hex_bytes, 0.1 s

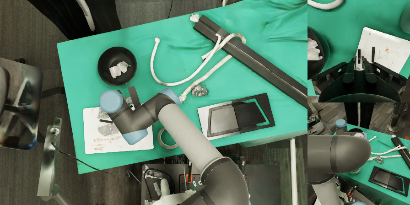R -127 1186 100, 6 100 1, 34 -1 -94, 17. Camera 1218, -1 99 10, 100 1 0

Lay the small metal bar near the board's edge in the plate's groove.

8007FA83A800800800CCE
